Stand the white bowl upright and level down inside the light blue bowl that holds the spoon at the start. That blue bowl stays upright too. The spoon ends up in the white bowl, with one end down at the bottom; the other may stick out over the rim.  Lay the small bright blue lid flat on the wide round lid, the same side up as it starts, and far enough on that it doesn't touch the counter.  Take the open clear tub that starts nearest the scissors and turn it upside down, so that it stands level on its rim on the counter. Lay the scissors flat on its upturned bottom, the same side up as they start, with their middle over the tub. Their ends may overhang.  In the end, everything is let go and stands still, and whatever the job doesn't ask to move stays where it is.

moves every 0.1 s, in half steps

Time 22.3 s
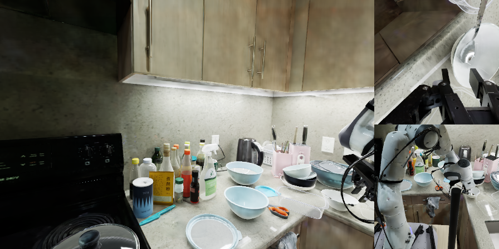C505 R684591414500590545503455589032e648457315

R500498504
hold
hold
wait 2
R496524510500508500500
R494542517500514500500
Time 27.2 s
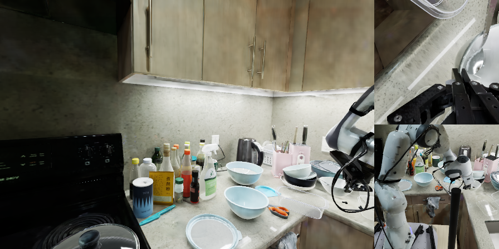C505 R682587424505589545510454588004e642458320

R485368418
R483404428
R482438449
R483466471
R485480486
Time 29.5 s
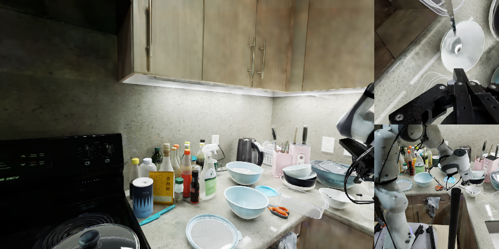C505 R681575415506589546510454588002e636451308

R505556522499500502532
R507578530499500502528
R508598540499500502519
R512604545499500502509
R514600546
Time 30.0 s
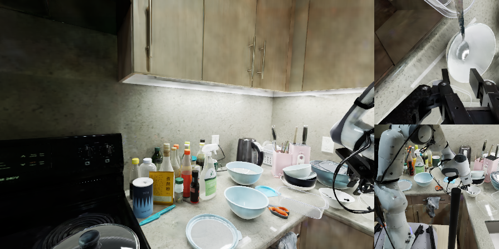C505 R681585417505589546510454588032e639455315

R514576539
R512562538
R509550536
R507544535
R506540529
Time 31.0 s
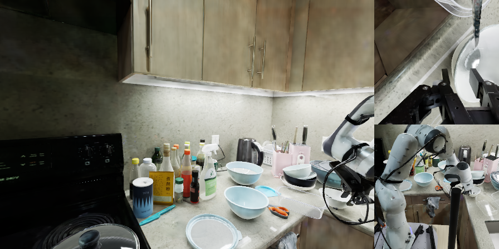C505 R683602425505589545510455589032e648466328

R503524518
R502518515
R502514513
R501510510
R499506509
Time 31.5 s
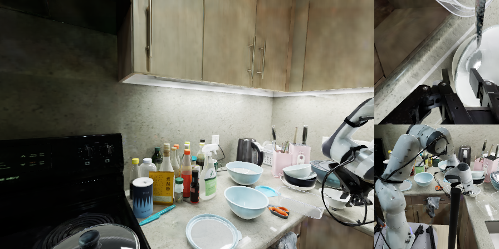C505 R683604426505589545510455589032e649468330

R500506507
R500506507
R501506506
R502506504
R501504503
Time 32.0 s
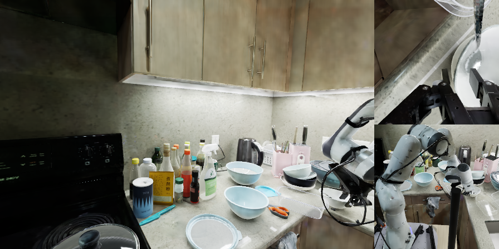C505 R684605427505589546511454588032e651469330

hold
hold
hold
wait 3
R495502492499500502500
R492506486496500502500
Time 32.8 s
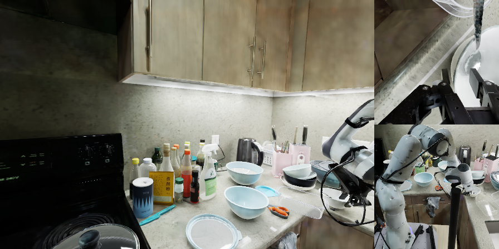C505 R683605427504589546511454588032e651469330

R492506486496500502468
R492506486496500502468
R494506487496500502472
R494506487496500502482
R495504490499500502492
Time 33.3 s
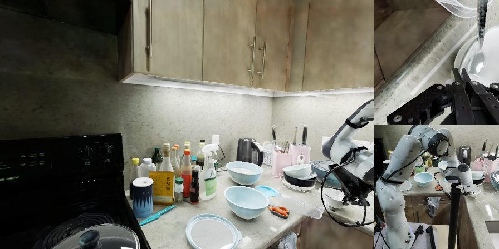C505 R683605426504589545511455588005e651469330

R494502491499500502495
R494502491499500502495
R494502491499500502495
R494502491
R494502491
R495502492
R496502495
R492484505
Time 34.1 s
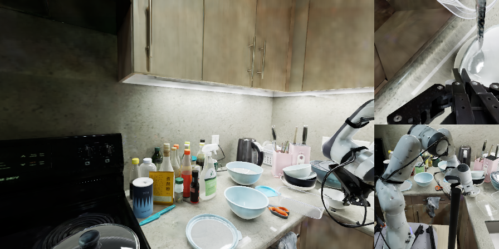C505 R683605425504589545511455589005e650468330

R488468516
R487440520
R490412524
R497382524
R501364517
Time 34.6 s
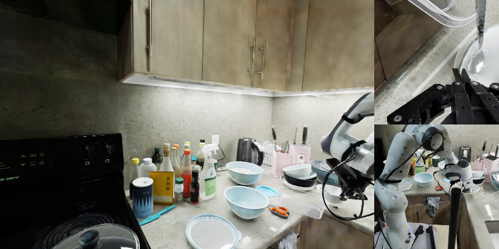C505 R680598427502590543511457590005e643464327

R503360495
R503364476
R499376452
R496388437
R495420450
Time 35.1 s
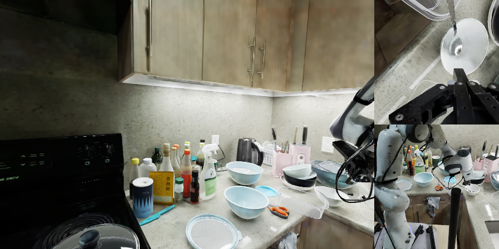C505 R681578421503590544511456589000e636454314

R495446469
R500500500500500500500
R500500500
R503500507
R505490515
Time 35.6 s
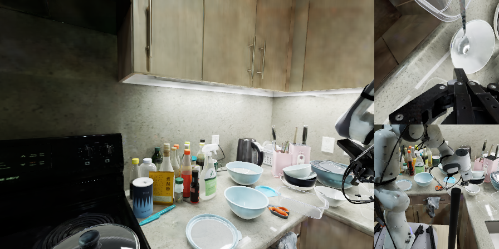C505 R679578415502590543512457590000e635451309

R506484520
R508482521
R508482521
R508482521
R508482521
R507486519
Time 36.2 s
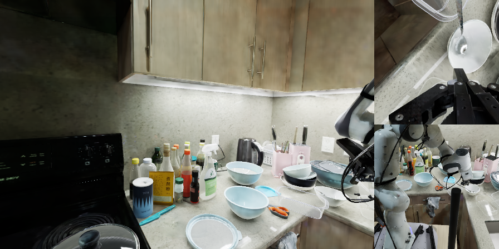C505 R679577416502590543512457589000e635451309

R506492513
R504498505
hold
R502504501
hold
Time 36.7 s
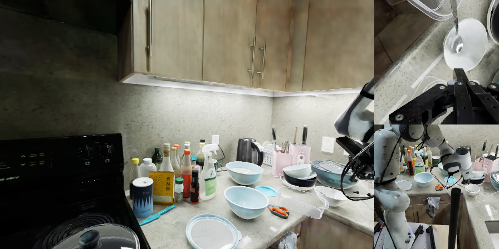C505 R680575418503590545511455589000e635452309

R503532511500498500530
R504560521501496498530
R505586531501494498526
R507576530502496497517
R511582535502496497507
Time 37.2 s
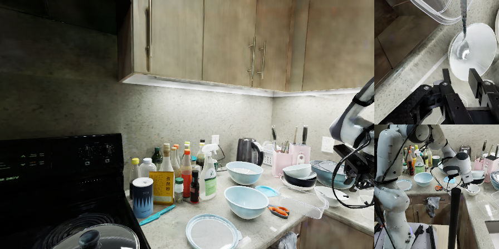C505 R679585420502590544509456589030e637455316

R514584539504496498500
R514586542504496498500
R515572537
R515566537
R512556538
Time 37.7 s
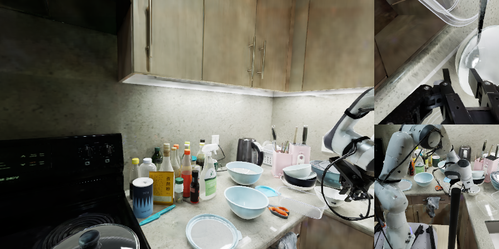C505 R680597424501590544507456590030e643463326

R510548534
R509540531
R508534526
R508528521
R507522519
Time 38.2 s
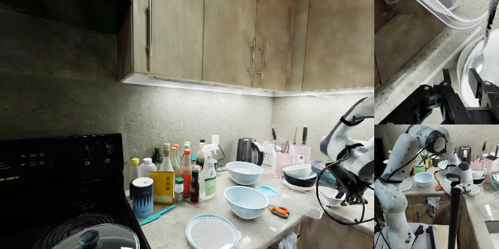C505 R680605429501590544506456589030e646469332

R507520516
R507520516
R507520516
R506516513
R505510510
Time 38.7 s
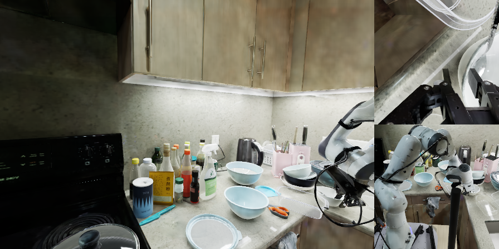C505 R681608430501590544506456589030e648471334

R505506508
R504502505
R504500505
R505500503
R503502502
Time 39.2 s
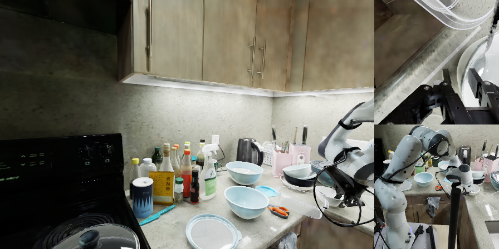C505 R681608431501589545507455589030e649472335

R503502502
hold
hold
hold
hold
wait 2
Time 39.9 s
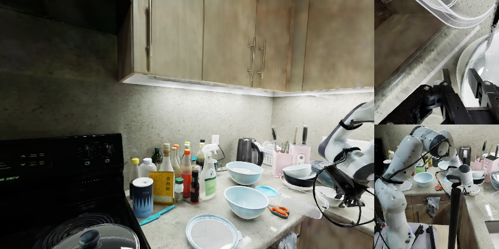C505 R681609431502589546507454589030e650473335

R499500497501500498470
R499500497501500498470
R499500497500498500474
R499502497500498500484
R499500497500500500494
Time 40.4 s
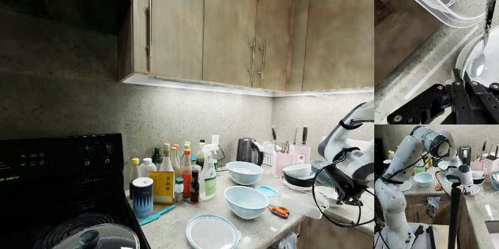C505 R681608432502589546506454588005e650473335

R498502496
R498502496
R498502496
R498502496
R498502496
R498502496
R498502496
R498502496
R498502496
R499502497
R499502497
R499502497
R499502497
R499502497
R499502497
R499502497
R499502497
R499500497
R499496497
R499492497
R499488497
R499484497
R499478497
R499478497
R500478500
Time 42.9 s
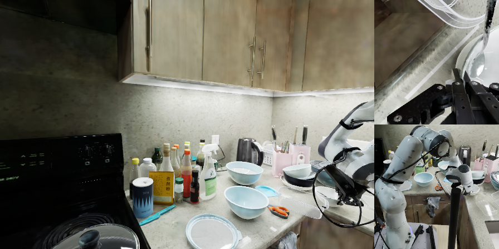C505 R681608431502589546506454588005e650472334

R499478502
R500478504
R500480504
R500480504
R500480507
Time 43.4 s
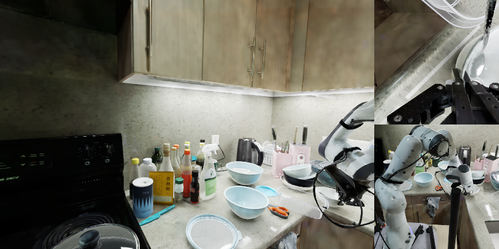C505 R681608430502589546506454589005e649472334

R499480509
R499482509
R500486507
R501492503
hold
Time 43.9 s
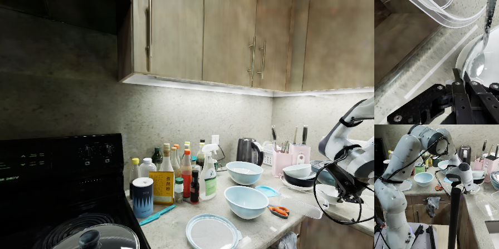C505 R681605431502589546507454588005e648470333

hold
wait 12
R501486503
R501470503
R501448503
R497430501
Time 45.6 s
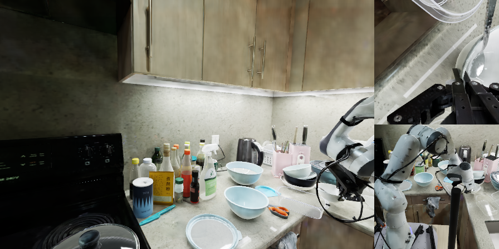C505 R682604431502589546506454589005e647470333

R492412498
R486404492
R484400483
R481400477
R479402469
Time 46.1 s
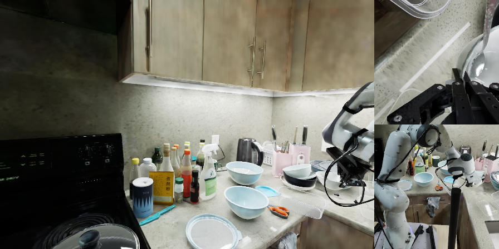C505 R683586432503589546506454588005e640461325

R479404461
R480432467
R482458475
R484482483
R487494490
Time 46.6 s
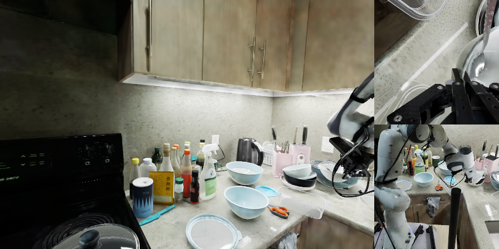C505 R681577428502589546507454588005e636455317

R491496495
R492494498
R493492500
R494492501
R497494501
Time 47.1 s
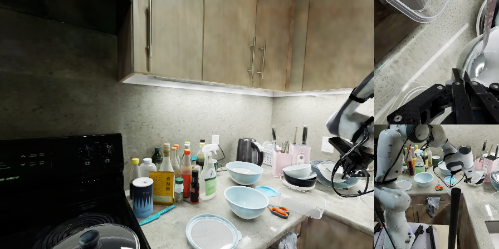C505 R680576428502589546507454588005e636455316

hold
hold
hold
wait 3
R477502507497490501496e497500501
R415502520496466500496e485500502
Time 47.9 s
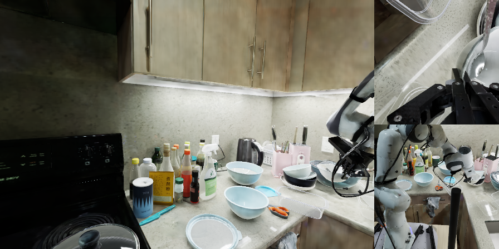C505 R678576428501589545505455589005e635454316

R325502536492432498496e468498502
R232498542491398495496e452496501
R286494535496418495496e461498502
R250492518498402496496e456498499
R221492488498382496496e453498497
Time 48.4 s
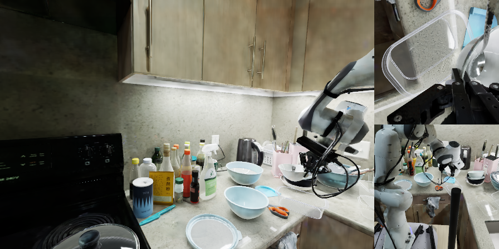C505 R635577431480592534457461581005e627454315

R289494488499406497496e466500498
R266488469501398498496e461500495
R269488448501394498496e462500493
R279488435503394499496e462500493
R329488447504418500496e471500494
